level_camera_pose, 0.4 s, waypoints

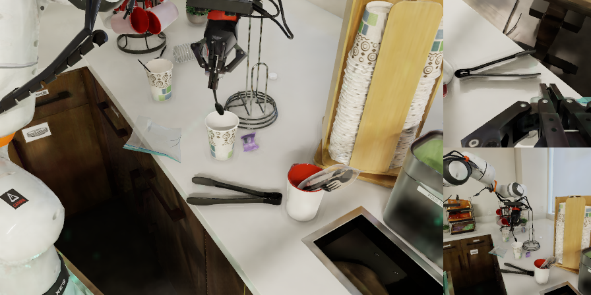R -20 516 805, -17 83 -53, -96 -1 29, 7. Camera 768, 0 66 75, 100 0 0
R495629451483583447404499529007

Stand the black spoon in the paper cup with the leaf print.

R497647453484583447404500529000
